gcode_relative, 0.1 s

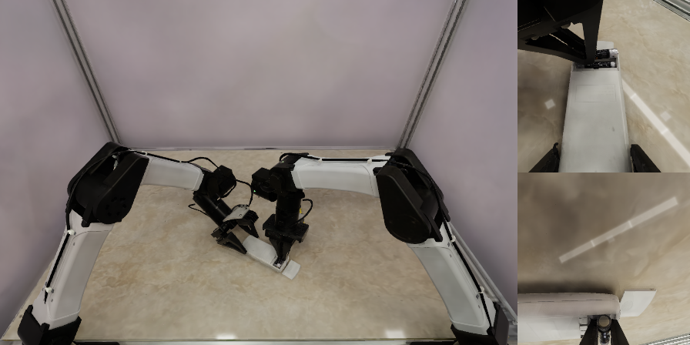R 233 -52 32, -28 6 -96, -45 -89 8, 9. L 278 39 22, -44 -68 -59, -84 54 -1, 53. Camera -166 7 644, 77 0 -64, 0 -100 -1

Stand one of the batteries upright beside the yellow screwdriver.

T1 G91 G1 X0.0 Y0.0 Z0.0 A0.0 B0.0 C0.0 S3.8
T2 G91 G1 X0.0 Y0.0 Z0.0 A0.0 B0.0 C0.0 S11.8
